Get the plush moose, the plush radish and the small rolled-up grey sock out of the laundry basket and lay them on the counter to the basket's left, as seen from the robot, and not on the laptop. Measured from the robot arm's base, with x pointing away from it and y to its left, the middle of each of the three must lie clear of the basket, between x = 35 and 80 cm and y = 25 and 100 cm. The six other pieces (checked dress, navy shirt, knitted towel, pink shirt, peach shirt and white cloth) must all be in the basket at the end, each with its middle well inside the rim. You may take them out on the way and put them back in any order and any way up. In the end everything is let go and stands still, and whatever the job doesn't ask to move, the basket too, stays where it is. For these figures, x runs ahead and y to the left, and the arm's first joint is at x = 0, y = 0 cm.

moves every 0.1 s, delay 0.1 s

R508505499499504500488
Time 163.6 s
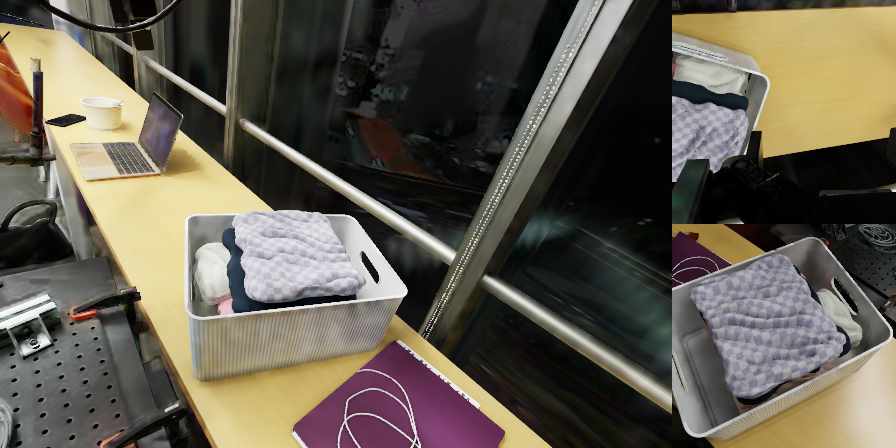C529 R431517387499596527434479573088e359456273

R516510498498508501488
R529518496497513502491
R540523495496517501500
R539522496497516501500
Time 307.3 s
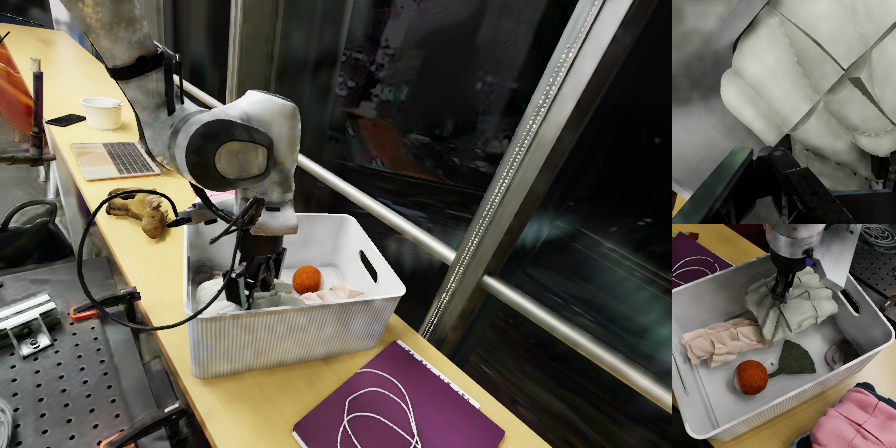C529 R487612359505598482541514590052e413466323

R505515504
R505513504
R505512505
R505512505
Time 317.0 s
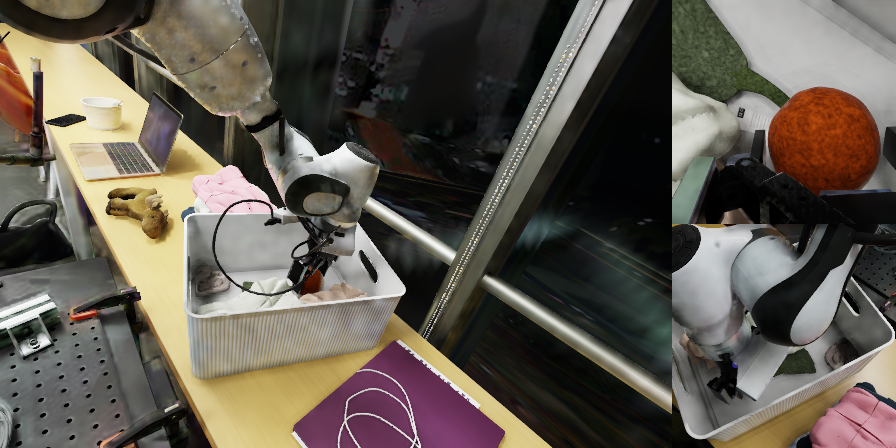C529 R511629404488599511561498579084e436500340

R498499499
R499498499
R499498499
R499498499
R499498499
R499498499
R499498499500500500460
R499498499500500500460
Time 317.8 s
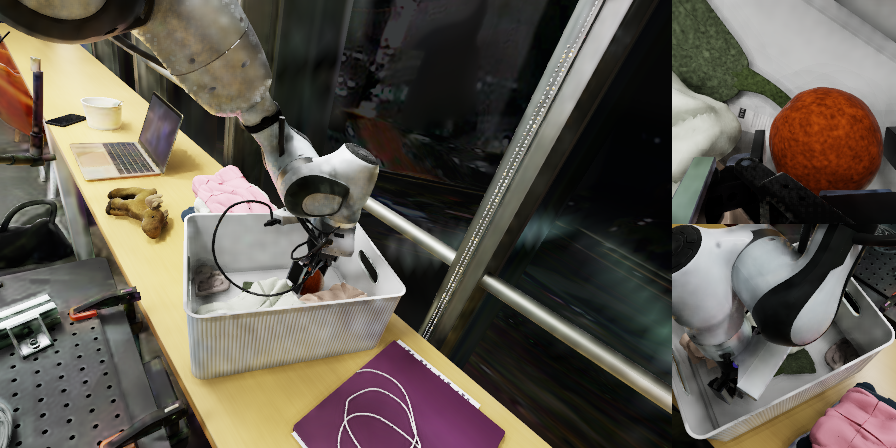C529 R511629404488599511561499579080e436500340

R499498499500500500460
R499498499500500500460
R499499499500500500460
R500499500500500500460
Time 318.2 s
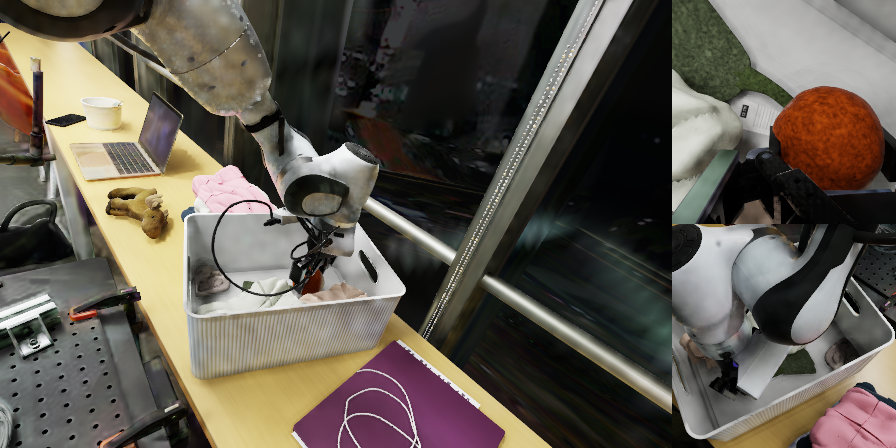C529 R511629404488599511561498579065e436499340

R500499500500500500460
hold
hold
hold
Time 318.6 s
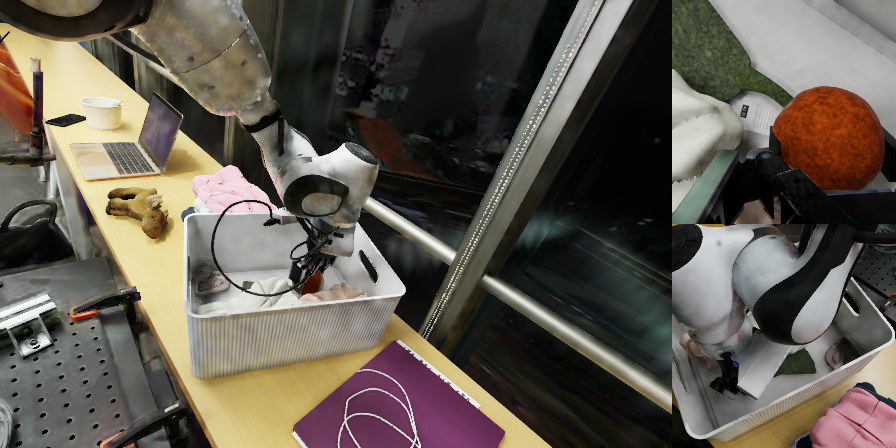C529 R510629404488599511561498579065e436499340

hold
R503494506
R507488512
R511476519
R513466523
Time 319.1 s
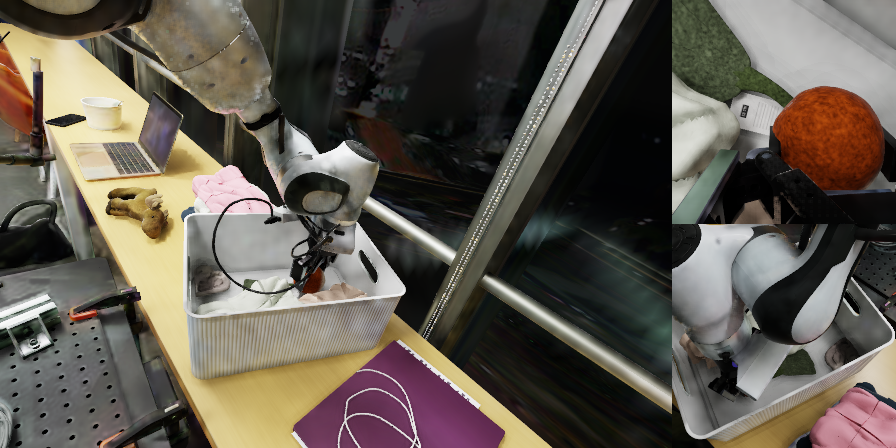C529 R512626406489599512561497579065e435498340

R510448518
R506434512497501501490
R499425504497502501490
R493420499497504501490
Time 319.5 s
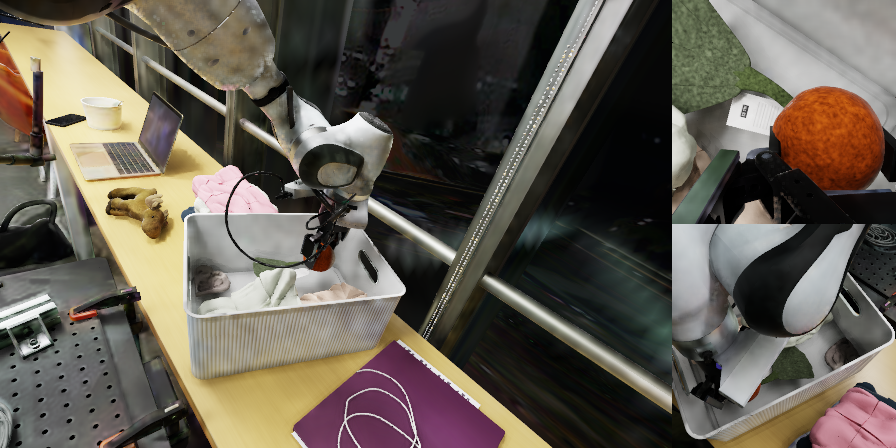C529 R514610412489598515560495580065e434494338

R492443495496504501490
R492469492495504500490
R493493491494503500490
R495506492494502500490
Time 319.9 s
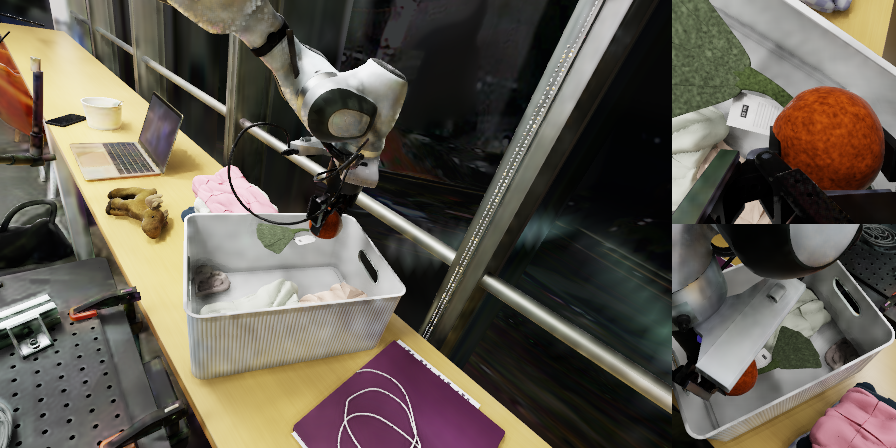C529 R513593412489598516562494579065e430487335

R497509493495502500490
R500506495495502500490
R501503498496502500490
R502502500
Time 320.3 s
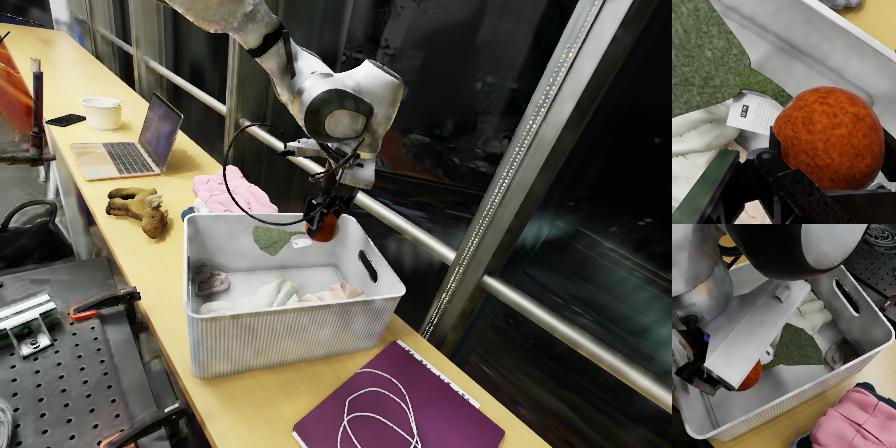C529 R512595410489599513563497578065e429486336

R502501502
R503501502
R504501502
R504501502
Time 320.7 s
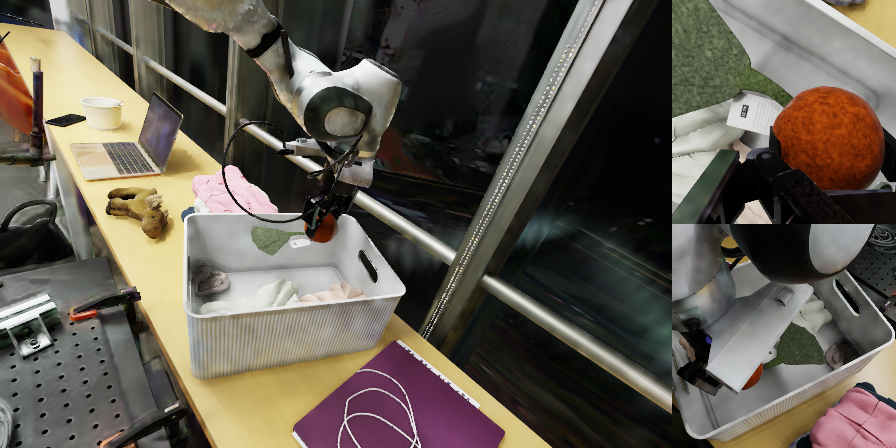C529 R512595410489599511563498578065e429486336

R503501502
R501501502
hold
hold
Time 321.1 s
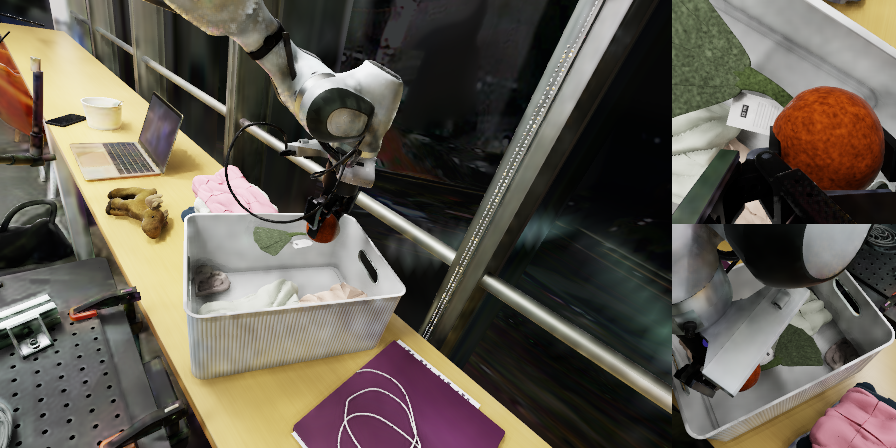C529 R513596411489599511563499578065e430487337

hold
hold
R493476499501502500490
R487452499502505500490
R476433501503507500490
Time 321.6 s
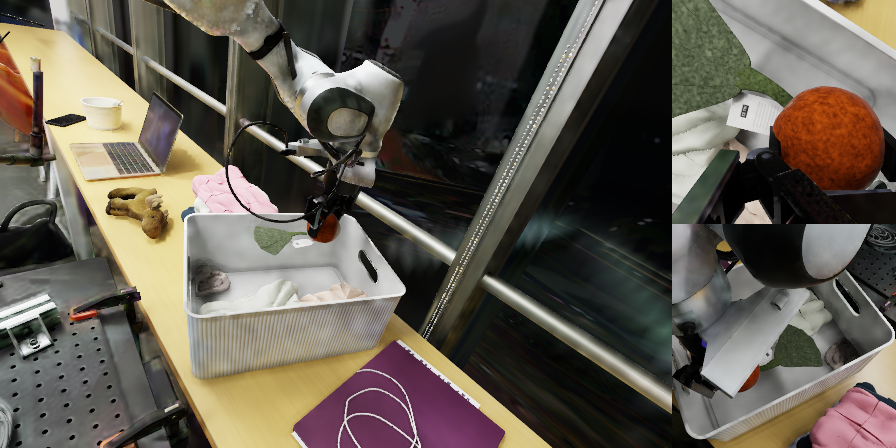C529 R513593411489599512564498577065e428485336

R466421503503509501490
R455433506503509501490
R450451507502508501490
R448469508502508501490
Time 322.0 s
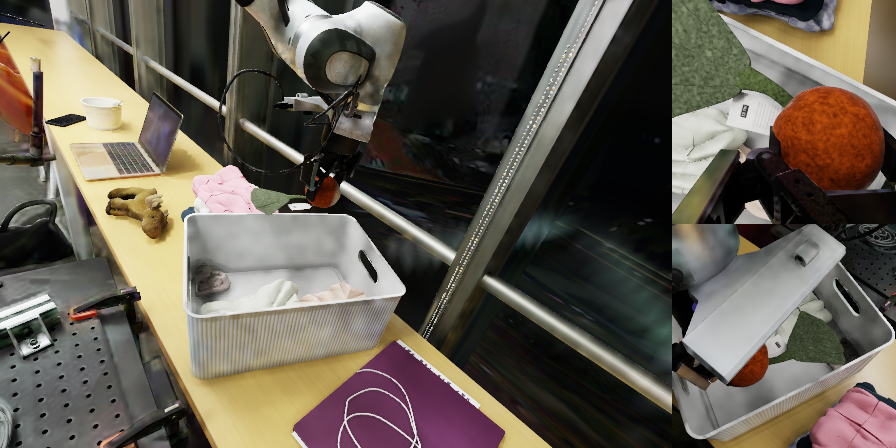C529 R506572416490598516571495571065e422477333

R459485503501506501490
R460493506501505500490
R461497510502506499490
R458498516502506499490
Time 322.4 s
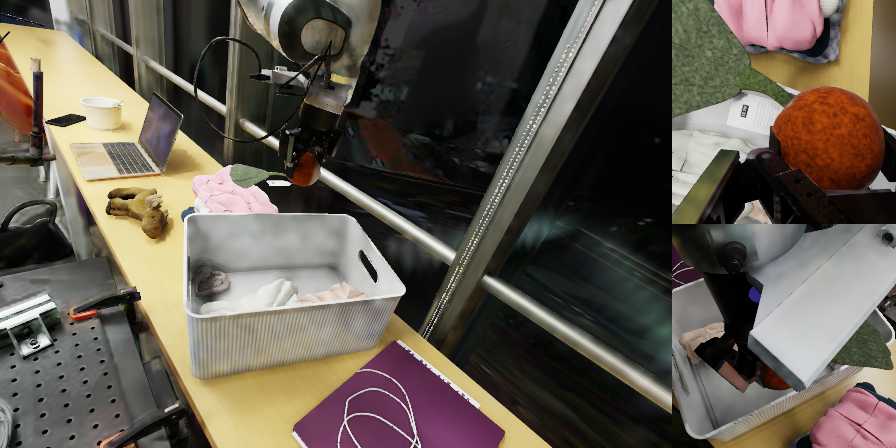C529 R494568420489598516574497567065e416472331

R464498513503505498490
R463498515503505498490
R461497515503505498490
R457497518503506499490
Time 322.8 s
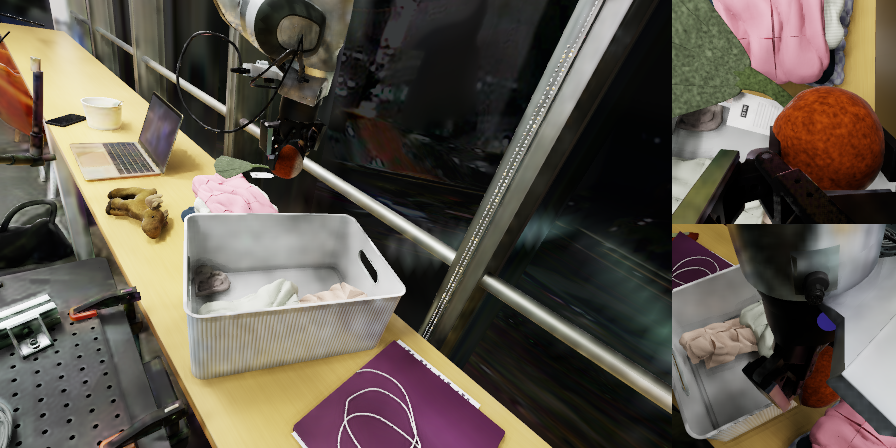C529 R484568427490598517577497563065e411470332

R464497513503505498490
R464497514503505498490
R463498515503505498490
R459498517504506498490
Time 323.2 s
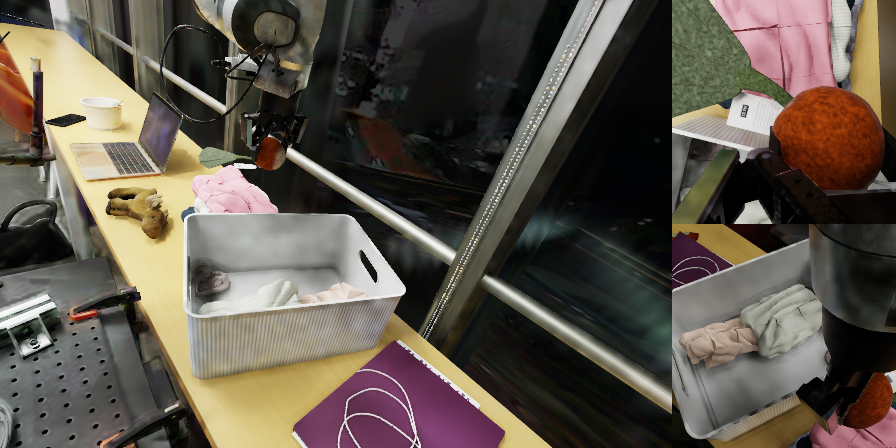C529 R474568434491598519580496560065e408468332

R466498513503505498490
R464497513503505498490
R464497514503505498490
R460496517504506498490
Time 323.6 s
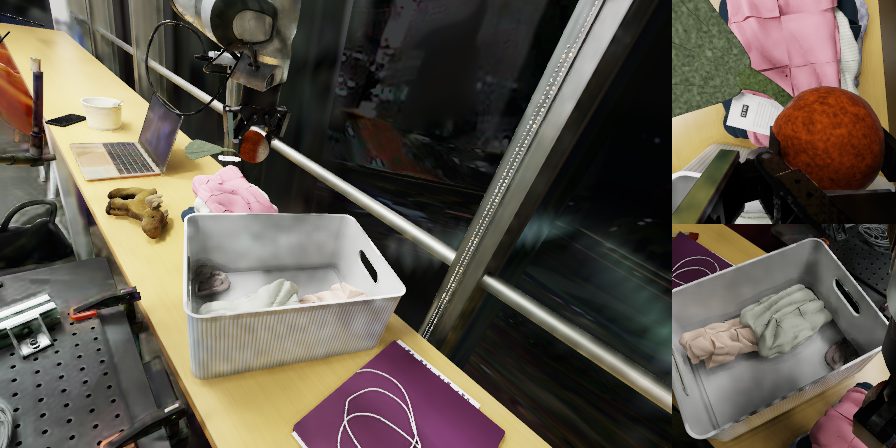C529 R464568441492598520583496556065e404467333

R467497513503504498490
R465497514503504498490
R464497515503505498490
R461497518504506498490
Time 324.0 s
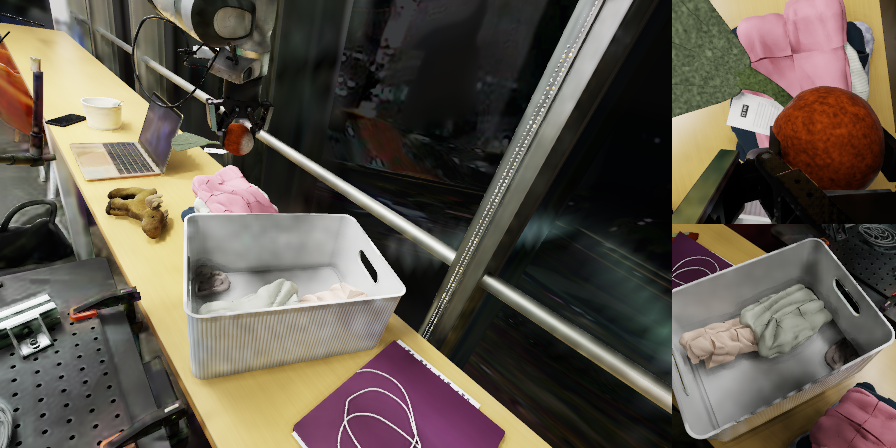C529 R454568447493597521585495552065e401467335

R467497513503505499490
R466498514503505499490
R466498515504505499490
R462498519504506498490
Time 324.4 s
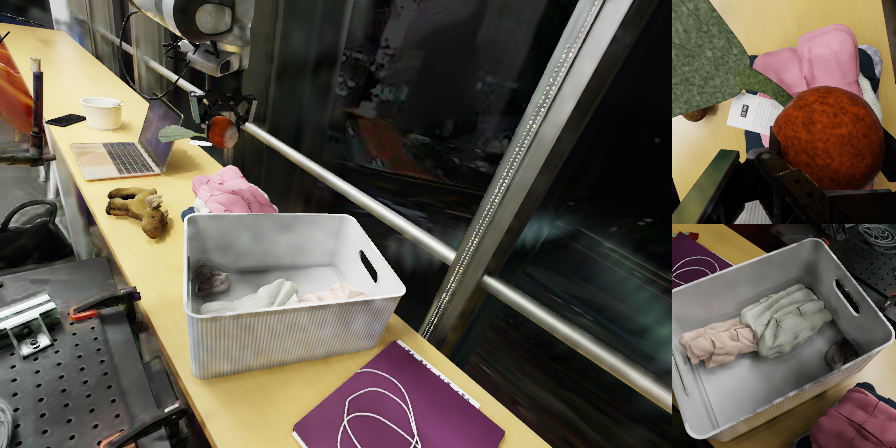C529 R443568453494597523587494548065e398467336

R469499515503505498490
R467502517503505498490
R467504520504505499490
R465507525504506499490
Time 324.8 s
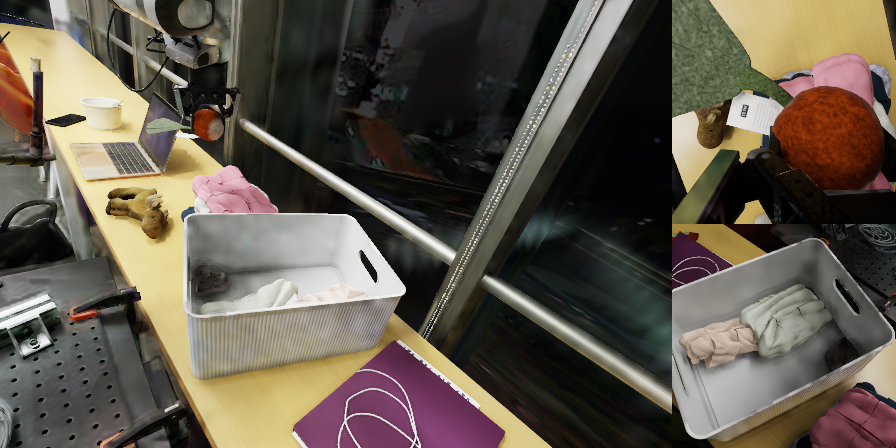C529 R433567459495597524590494544065e395467337

R472507521504505499490
R475514524503505498490
R478520527504505499490
R477526532504505499490
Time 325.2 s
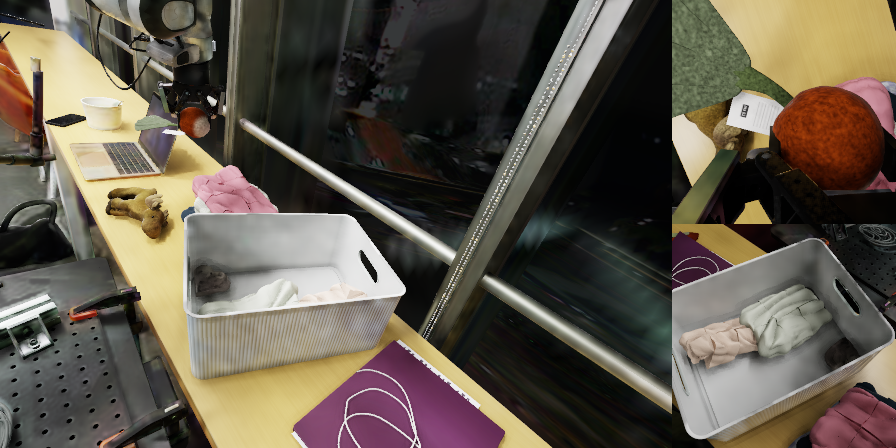C529 R424570465497597525592493539065e392469341

R482522528504503499490
R487528527503502499490
R492533527503501499490
R495538528503501499490
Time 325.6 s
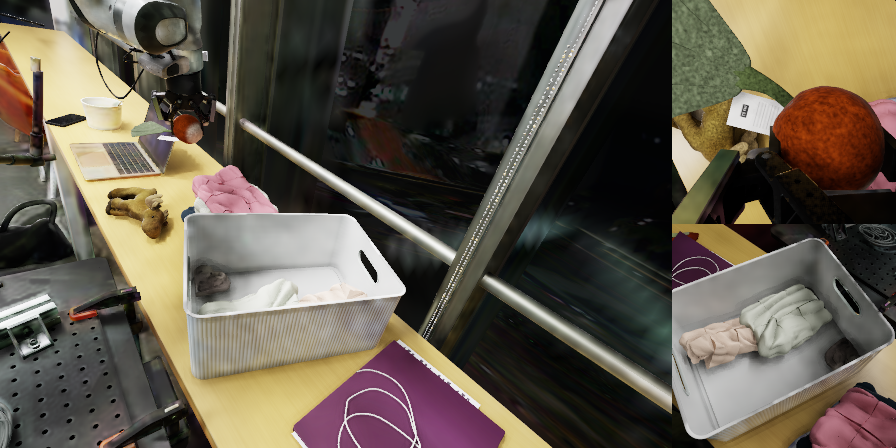C529 R419578471497597526593493537065e391474347

R497532525503501499490
R498534525503501499490
R500536524503501499490
R501540525503500499490
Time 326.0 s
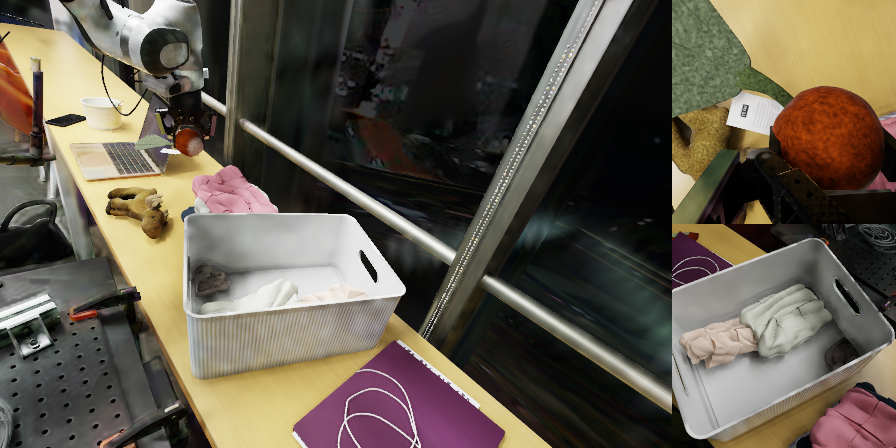C529 R418589476498597525593493537065e392481353

R501533522503500499490
R502535523504500499490
R502537524504500500490
R502541525504500500490
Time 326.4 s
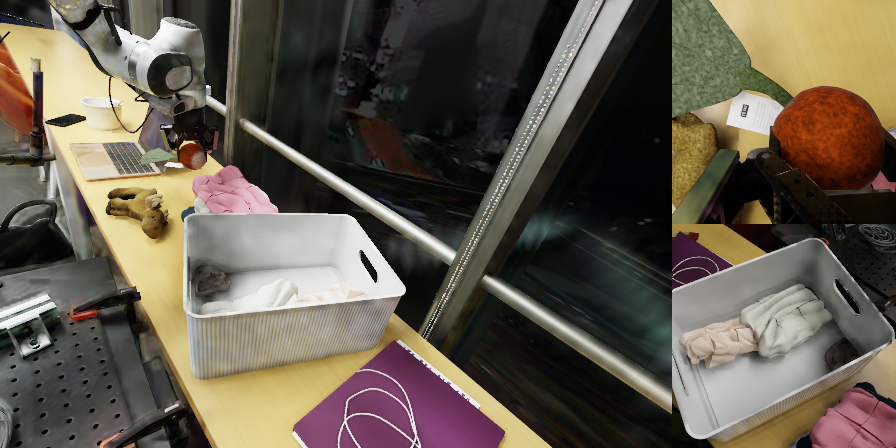C529 R419601479499597525593492537065e393489359

R501534522504500500490
R501536522504500500490
R501536522504500501490
R501535521504500501490
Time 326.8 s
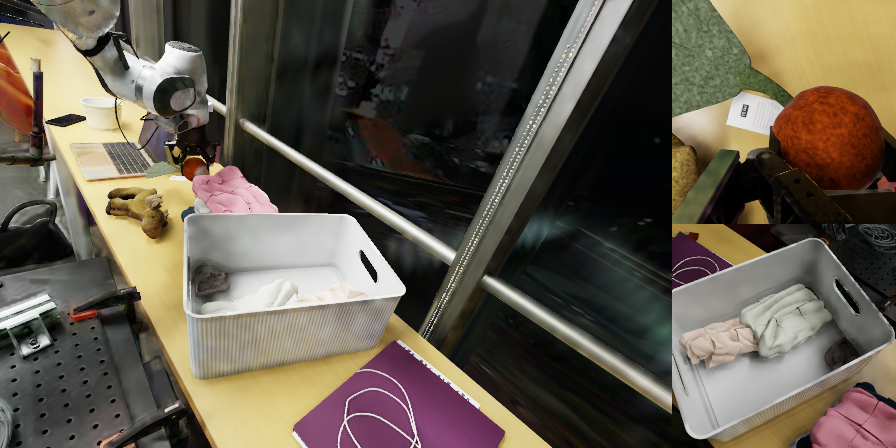C529 R420612483499597525592491537065e394498364

R501527519504500501490
R501524518505501501490
R501520517505501501490
R500517515504501501490
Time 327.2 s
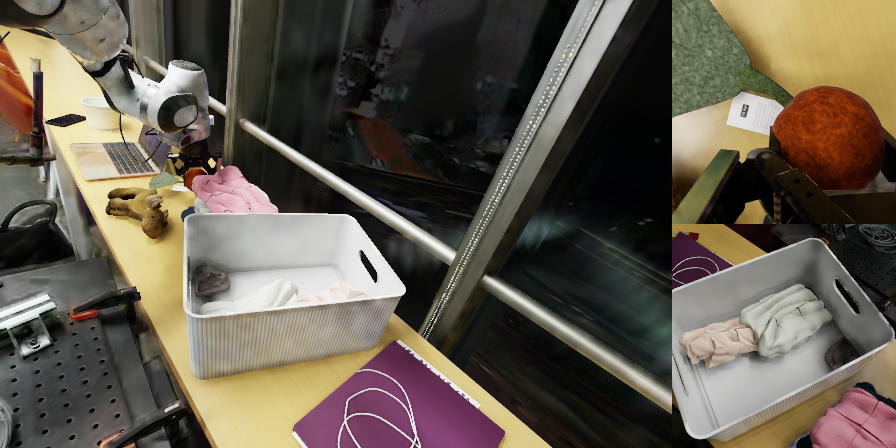C529 R420621486500597525592491537065e394506367

R500513513504501502490
R500511512504501502490
R500509511504501502490
R500509510504501502490
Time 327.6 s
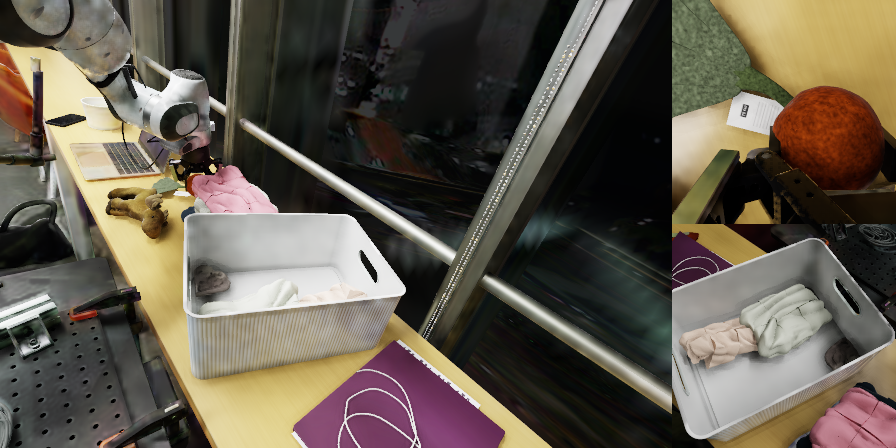C529 R421625487500597525592491537065e394510368

R499509510504501502490
R499509509504501502490
R498508509504501502490
R498505509504501502490
